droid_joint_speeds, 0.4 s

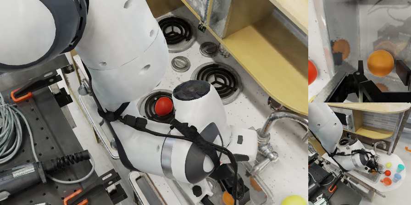R joints 4 74 -23 -94 -36 176 32, 606 -212 -35, 15 -40 -90, -2 91 -41, 55. Camera 320 -357 825, 25 45 -86, 88 -48 0

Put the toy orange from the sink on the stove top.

[0.00, 0.01, 0.00, 0.01, 0.00, 0.00, 0.01, 0.36]
